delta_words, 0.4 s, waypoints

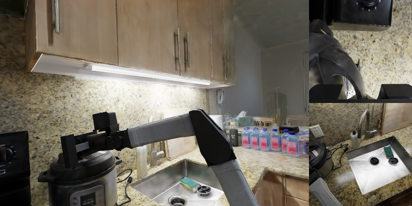R -289 140 600, -88 17 45, -16 -99 6, 14. Camera 576, 0 -1 100, 100 4 0

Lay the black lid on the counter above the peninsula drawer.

R left 2 up 42 away 2 tipleft 1 close 14
